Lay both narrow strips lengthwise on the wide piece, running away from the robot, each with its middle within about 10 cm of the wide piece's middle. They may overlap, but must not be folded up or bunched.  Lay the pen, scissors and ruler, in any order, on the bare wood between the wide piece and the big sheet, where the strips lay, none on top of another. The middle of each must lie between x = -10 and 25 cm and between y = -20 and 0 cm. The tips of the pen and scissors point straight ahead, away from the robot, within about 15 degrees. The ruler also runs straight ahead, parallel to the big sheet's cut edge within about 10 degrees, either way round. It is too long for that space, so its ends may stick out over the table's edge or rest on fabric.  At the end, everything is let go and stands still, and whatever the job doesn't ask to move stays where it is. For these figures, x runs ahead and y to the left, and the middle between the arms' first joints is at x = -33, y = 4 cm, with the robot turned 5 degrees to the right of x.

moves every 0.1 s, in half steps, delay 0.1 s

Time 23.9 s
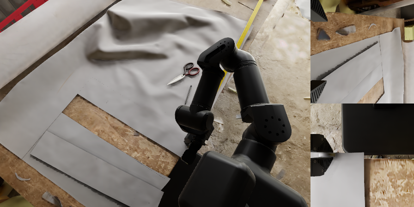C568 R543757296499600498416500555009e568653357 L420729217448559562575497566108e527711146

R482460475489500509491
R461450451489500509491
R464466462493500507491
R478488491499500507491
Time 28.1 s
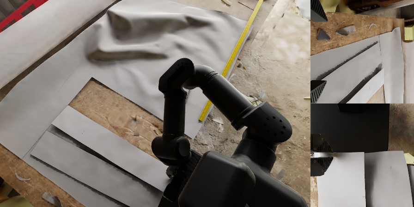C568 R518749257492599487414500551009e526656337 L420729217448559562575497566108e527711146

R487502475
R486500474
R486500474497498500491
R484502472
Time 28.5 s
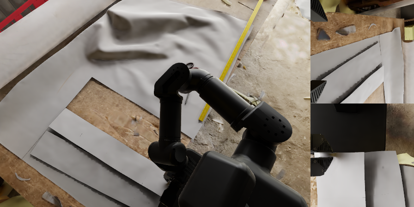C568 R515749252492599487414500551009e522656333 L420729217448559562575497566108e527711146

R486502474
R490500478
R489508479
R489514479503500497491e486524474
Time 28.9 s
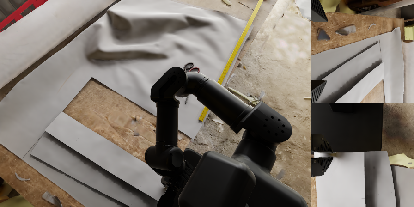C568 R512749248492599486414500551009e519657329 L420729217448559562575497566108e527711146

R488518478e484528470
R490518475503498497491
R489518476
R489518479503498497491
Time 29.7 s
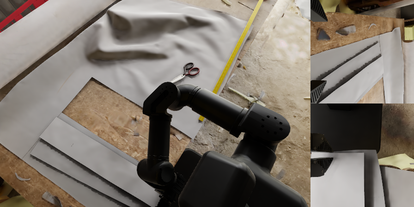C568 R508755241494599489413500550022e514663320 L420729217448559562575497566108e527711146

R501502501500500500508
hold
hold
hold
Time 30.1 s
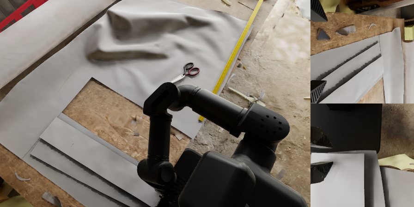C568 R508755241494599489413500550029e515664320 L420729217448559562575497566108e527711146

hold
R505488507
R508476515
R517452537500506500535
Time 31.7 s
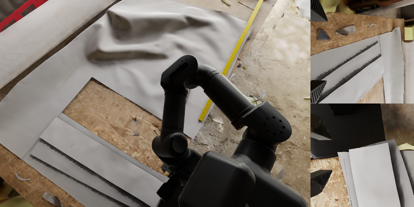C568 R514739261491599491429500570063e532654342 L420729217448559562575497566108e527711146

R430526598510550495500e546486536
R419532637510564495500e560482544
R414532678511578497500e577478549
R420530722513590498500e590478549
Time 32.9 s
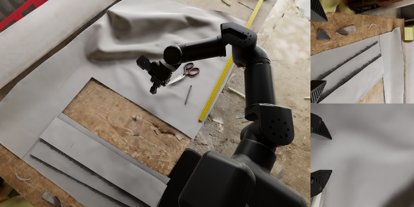C568 R514746391498598521580489559063e582646358 L420729217448559562575497566108e527711146

R657492661509566508500e579502488
R714488680511582512500e595504478
R687492642509564505500e576506482
R688496600509558505500e565506478
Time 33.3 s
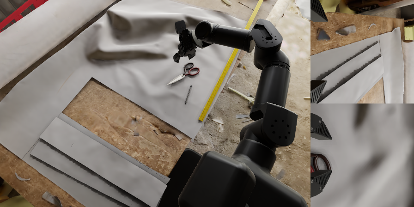C568 R551744424504596527599493513063e602647354 L420729217448559562575497566108e527711146

R729494599510568509500e576510469
R700500574509554502500e561508474
R679502541506546503500e551510473
R690502532507550507500e554514470
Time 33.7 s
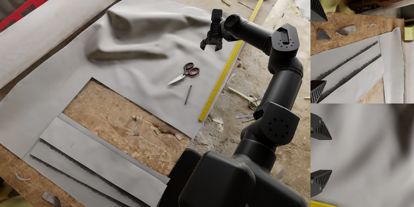C568 R582744436508595529598497481063e612648350 L420729217448559562575497566108e527711146

R735504524509558502500e563518463
R664506503507542501500e544512472
R589502500504524501500e523506483
R538502497501508501500e510502492
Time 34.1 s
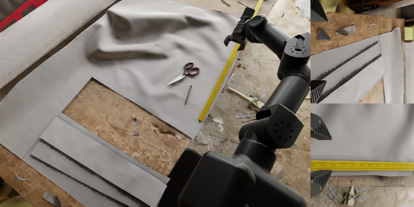C568 R619744439517594530587500451063e620651345 L420729217448559562575497566108e527711146

R508502500
hold
hold
hold
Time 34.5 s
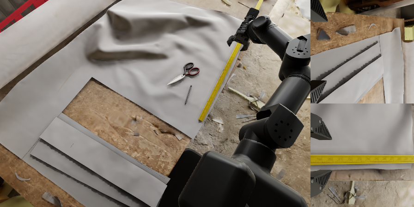C568 R620744439516594530587501451063e621651344 L420729217448559562575497566108e527711146

R506510497
R508522494500502500500
R514528491
R512528489500502497500
R508520491
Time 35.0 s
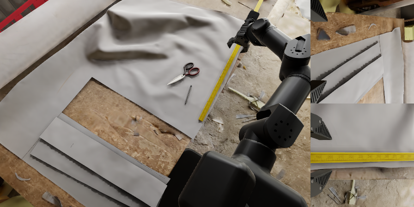C568 R621749438517594531587501450063e621651345 L420729217448559562575497566108e527711146

R504524493499500499496
R504528496
R508528497
R507516498499502499460
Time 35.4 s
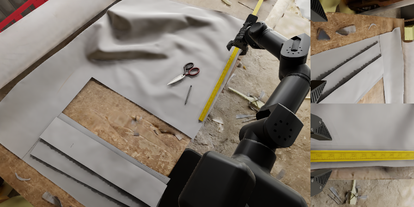C568 R622754437517594530587500450056e620651345 L420729217448559562575497566108e527711146

R506506500500502497460
R503500500501500499460
R501502499500500500467
R501502499500502500475
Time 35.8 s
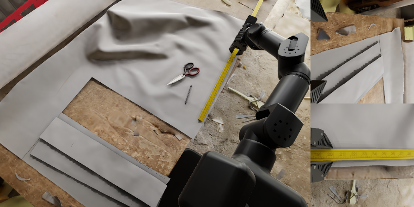C568 R622754437517594530586500450025e619652346 L420729217448559562575497566108e527711146

R501500499500500500475
R501500499500500500475
R501488499
R500476500
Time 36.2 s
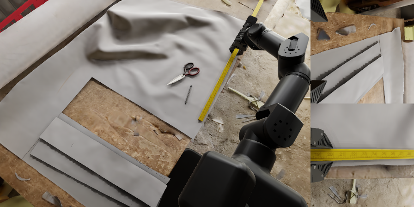C568 R622754436518594529586499449025e620651345 L420729217448559562575497566108e527711146

R493446505
R488420508503498500490
R471400514507496501490
R457394518510494501490
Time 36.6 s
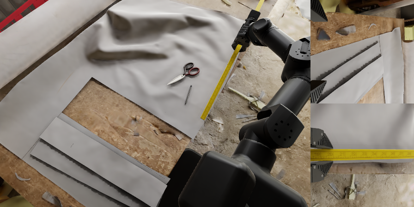C568 R622740437520593530587497450025e624651342 L420729217448559562575497566108e527711146

R437396522510490501490
R432402522511488499490
R423410522511486499490
R422418518510486498490
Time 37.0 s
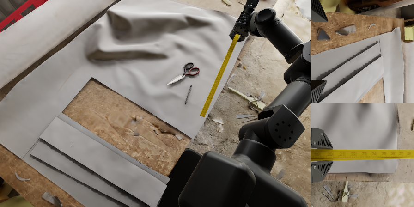C568 R609721440519591537590499457025e626650341 L420729217448559562575497566108e527711146

R448450512506492500490
R476480508
R501496501
hold
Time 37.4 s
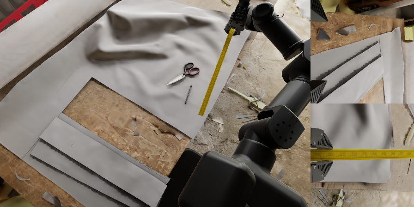C568 R603716441518590540592500460025e625649342 L420729217448559562575497566108e527711146

R499496501
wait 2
R480496504501496499490e496498504
R430494509504484496490e480494517
R352492512505468494490e456486533
R280496498507452493490e431482546
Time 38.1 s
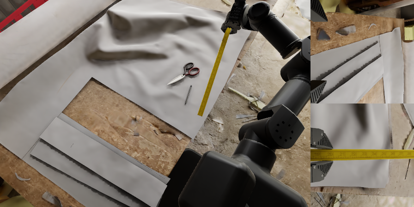C568 R589714443515589544595499469025e619647345 L420729217448559562575497566108e527711146

R225508470505440491490e409480553
R190528425504430490490e389484554
R309524440501456493490e428492532
R306538405500452494490e422496527
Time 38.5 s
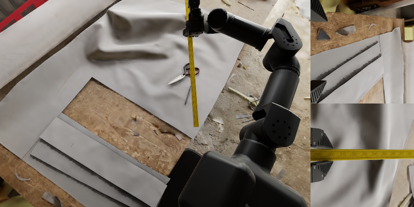C568 R534717432499586550599494511025e600645355 L420729217448559562575497566108e527711146

R257558348498438493490e391500528
R299546364496446496490e410502521
R336556341493450496490e414508511
R324572286493442496490e394514507
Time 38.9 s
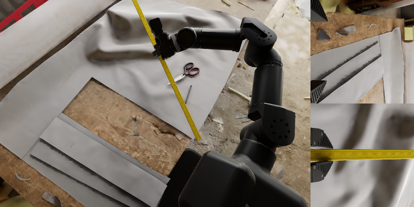C568 R501725410486587547591493541025e585645358 L420729217448559562575497566108e527711146

R356558313491450498490e414510503
R403556321490456496490e425514497
R408560292489454498490e415520490
R405566236484442497490e400524485
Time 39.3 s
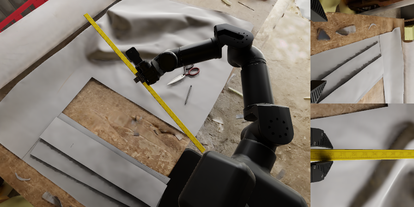C568 R469738359470591529565497576025e567648357 L420729217448559562575497566108e527711146

R452550303487458496490e428520484
R480530385491476498490e458514489
R495514455497492500490e483506495
R500506492
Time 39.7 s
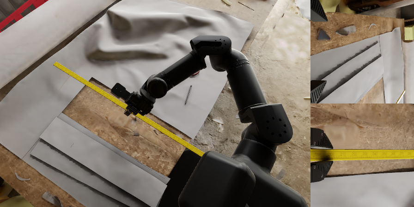C568 R465743338468593520553500585025e558650356 L420729217448559562575497566108e527711146

hold
hold
hold
R499512499499500499490
R499524499
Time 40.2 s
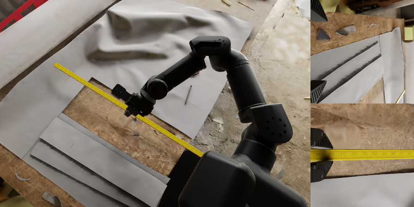C568 R464744338467593520553501585025e557651355 L420729217448559562575497566108e527711146

R503534500500500497490
R506536500498500496490
R503522500
R503522500
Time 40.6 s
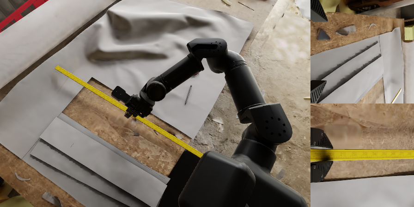C568 R465749338469593519553501585025e555652355 L420729217448559562575497566108e527711146

R501528499500500497490
R504534498
R503534500498500496490
R503522500
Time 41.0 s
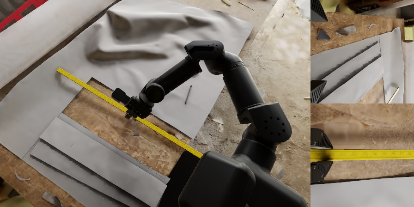C568 R464754338470594518553500585025e554654354 L420729217448559562575497566108e527711146

R504510501500500497515
R504506498499500499515
R504504498500500500513
R506504500500500500506
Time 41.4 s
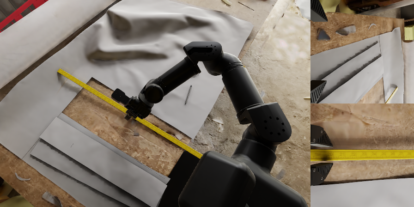C568 R464755338470594518553500585037e553654354 L420729217448559562575497566108e527711146

R506504500
R503504500
hold
hold
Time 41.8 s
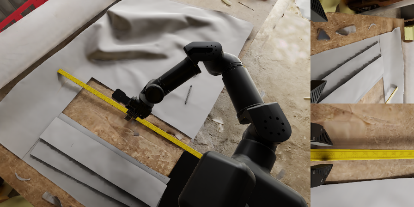C568 R465755338470594518553500585039e553654354 L420729217448559562575497566108e527711146

R500488500
R500476500
R512450505499494499500
R522432509499488499500
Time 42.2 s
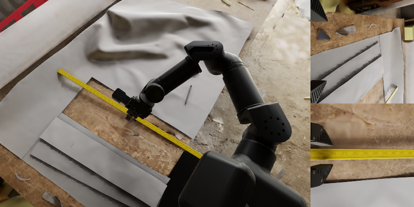C568 R467752338472594517551500586039e556652355 L420729217448559562575497566108e527711146

R529438518500476497495
R535454518497466494495
R539462522498462493500
R539462525500464494500
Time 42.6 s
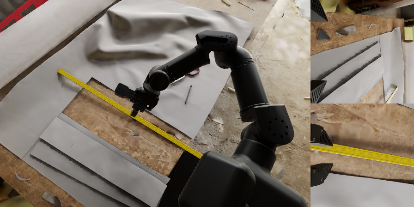C568 R474742340473596508530500595035e562645357 L420729217448559562575497566108e527711146

R539462522498464493500
R541462523500464492500
R538460524501462493500
R537460522503462494500
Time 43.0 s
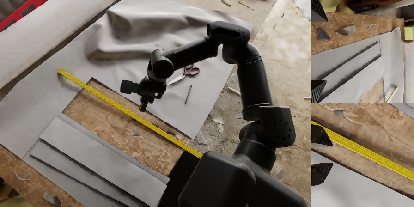C568 R484736344478598500502501600035e568640358 L420729217448559562575497566108e527711146

R538460521503464494500
R539462516501462493500
R539462516503462494500
R539460516503462494500
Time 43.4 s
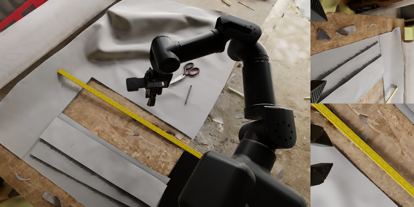C568 R494729348486599495471501596035e574636358 L420729217448559562575497566108e527711146

R539462516503462494500
R539464516505462494500
R543466515505462494500
R545466513505460494500
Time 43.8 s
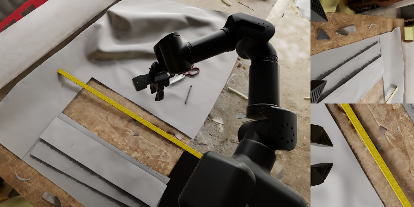C568 R501723351492599494448501586035e581634358 L420729217448559562575497566108e527711146

R545466516505460494500
R545468513505462494500
R525480509504480498500
R507494501
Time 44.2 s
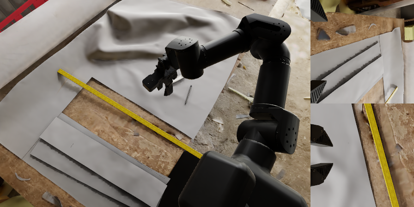C568 R510717353497600496430501571035e590632357 L420729217448559562575497566108e527711146

hold
Re499490499
Re499490499
R497496503
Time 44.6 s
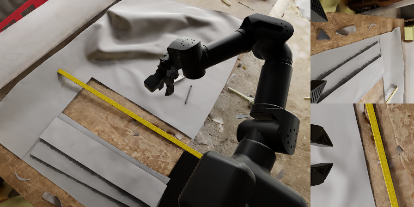C568 R510717353496600496430501571035e591632356 L420729217448559562575497566108e527711146

hold
hold
hold
R499508501499498501500e503504500
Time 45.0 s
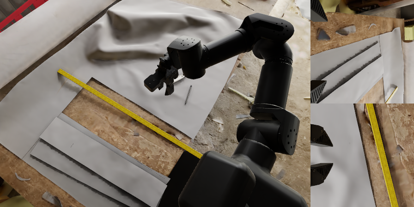C568 R509717353496600496430500571035e592633356 L420729217448559562575497566108e527711146

R499528504497494506500e518526500
R511558512495490509500e541554497
R535586518493486507500e565572488
R567602528496486504500e582572477
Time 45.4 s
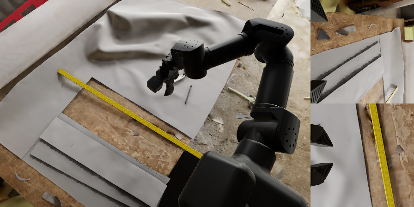C568 R510726356490599494424496565035e600640354 L420729217448559562575497566108e527711146

R602608533501488499500e593560463
R633602534505488491500e595540454
R646586530506486484500e587520452
R633564523508490483500e569504457
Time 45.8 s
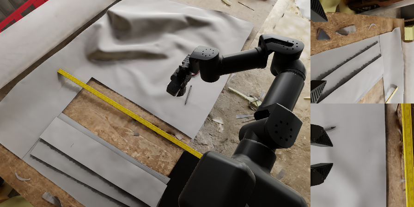C568 R533745364495600498417497555035e615649348 L420729217448559562575497566108e527711146

R590538514505494488500e542498471
R541516502500498494500e519496488
R511502499
hold
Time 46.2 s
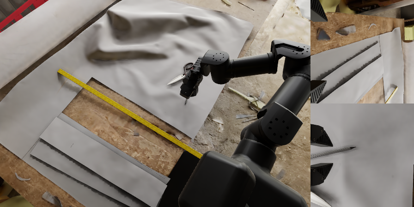C568 R544750366500600500415500553035e622649344 L420729217448559562575497566108e527711146

hold
hold
R504512498500490500500
R507524501500482500500
R514530505500480500500
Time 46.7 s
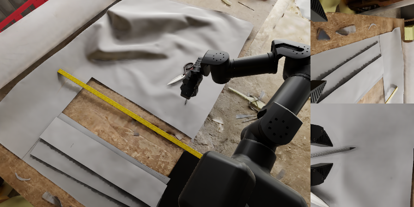C568 R544752366499600500412500547035e622649344 L420729217448559562575497566108e527711146

R511524502500484500500
R509526502500486497494
R504530501500484497494
R503524500500488500495
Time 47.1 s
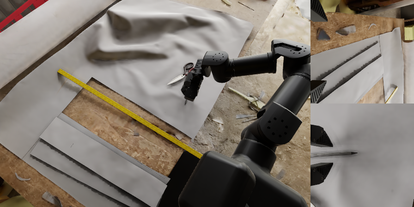C568 R546757366500600500406500535030e621649344 L420729217448559562575497566108e527711146

R503512500500496500469
R503504500500500500470
R503502500501500499479
R503504500500500500494
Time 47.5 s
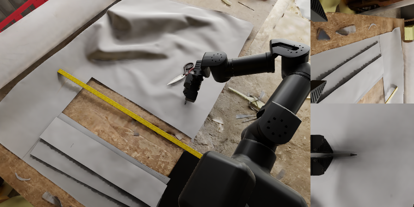C568 R546758366500600500406500534007e621649345 L420729217448559562575497566108e527711146

R503504500500500500494
R503502500500500500494
R503490500
R503480500
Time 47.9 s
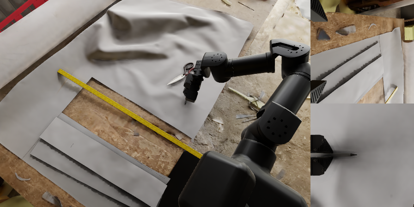C568 R546757366500600499406500535007e621649344 L420729217448559562575497566108e527711146

R484454497500506500494
R468434490501512501494
R454440485502524504494
R452458481502534504494
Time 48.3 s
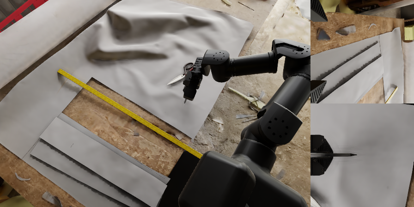C568 R543748364500600500411501545007e621649344 L420729217448559562575497566108e527711146

R449464478502536504494
R448464477500536506494
R448464477500536508494
R449464478500536508494
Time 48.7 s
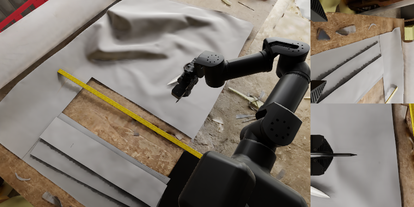C568 R534742360497600500427498569007e615648348 L420729217448559562575497566108e527711146

R449462478500536508494
R447460481500536508494
R448460483499536510494
R448460486499536510494
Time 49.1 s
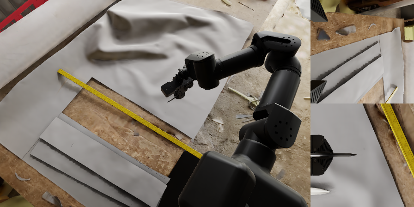C568 R525736354492600499450497586007e605645353 L420729217448559562575497566108e527711146

R448458488498538509494
R447458487496538507494
R447460487495540506494
R448464486493540505494
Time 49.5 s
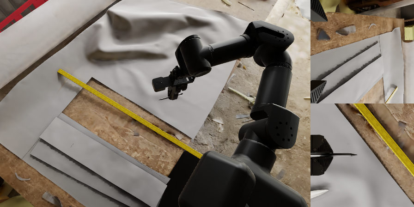C568 R516729350487599499476498597007e596641356 L420729217448559562575497566108e527711146

R470478494497522503494
R487492502499506501494
hold
R497498503
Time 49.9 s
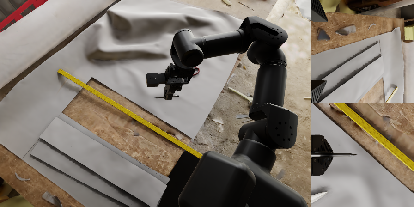C568 R513726350486599498486500599007e591640357 L420729217448559562575497566108e527711146

hold
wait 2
R489500498e492498500
R463506488496506502494e466498505
R428518472492512503494e434498508
